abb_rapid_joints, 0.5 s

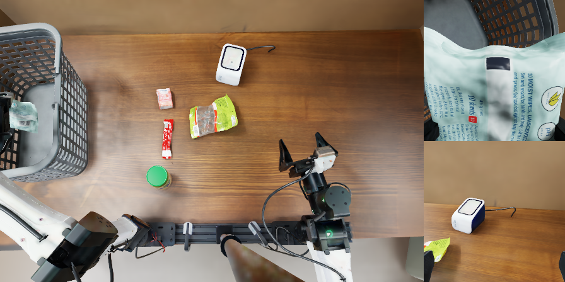R joints 5 2 1 -1 -6 1, 245 -212 192, 98 18 -4, 18 -98 -3, 104. L joints 52 86 106 -73 26 -32, 271 481 360, 69 16 -70, 71 -31 63, 67. Camera 26 33 893, 30 0 -95, -1 -100 0
T_ROB_R: MoveAbsJ [4.8,1.9,1.1,-1.2,-6.1,1.4], vmax, fine, tool0;
T_ROB_R: g_MoveTo 103.8;
T_ROB_L: MoveAbsJ [52.0,85.9,105.5,-72.8,26.3,-32.4], vmax, fine, tool0;
T_ROB_L: g_MoveTo 67.0;

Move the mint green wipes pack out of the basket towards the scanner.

T_ROB_L: MoveAbsJ [39.2,79.0,101.0,-75.6,21.1,-38.1], vmax, fine, tool0;
T_ROB_L: g_MoveTo 62.2;
